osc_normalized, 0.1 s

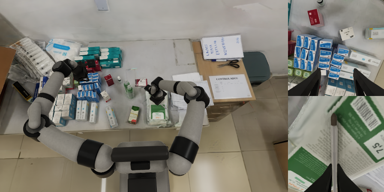R 377 -115 110, -5 -8 -100, 71 -70 2, 7. L 475 326 298, 8 -25 -97, -95 -30 0, 47. Camera -41 -17 1161, 40 0 -91, -2 -100 -1

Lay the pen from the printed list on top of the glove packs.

[0.003, 0.003, 0.003, 0.000, 0.000, 0.000, 0.99, 0.000, 0.000, 0.000, 0.000, 0.000, 0.000, -0.08]
